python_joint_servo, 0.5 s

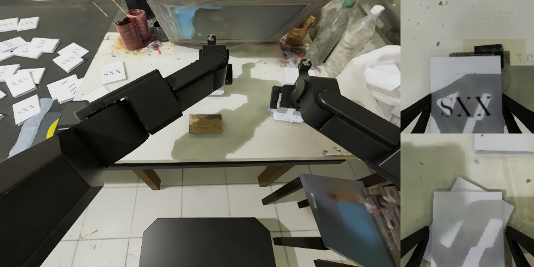R joints -34 37 53 -97 -46 -54 64, 597 -264 23, 47 -9 -87, -17 -99 2, 97. L joints 53 1 -64 59 45 51 -63, 697 -11 32, 45 -1 -89, -1 -100 0, 87. Torso joints 100. Base. Camera 219 26 482, 50 0 -86, -1 -100 0
right.servo_j([-0.593, 0.651, 0.918, -1.685, -0.801, -0.939, 1.112])
right.gripper.move(0.097)
left.servo_j([0.919, 0.019, -1.111, 1.027, 0.793, 0.883, -1.101])
left.gripper.move(0.087)
torso.move(0.100)
base.move(0.000, 0.000, 0.000)

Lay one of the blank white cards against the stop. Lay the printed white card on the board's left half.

right.servo_j([-0.583, 0.645, 0.913, -1.679, -0.804, -0.939, 1.108])
right.gripper.move(0.099)
left.gripper.move(0.082)
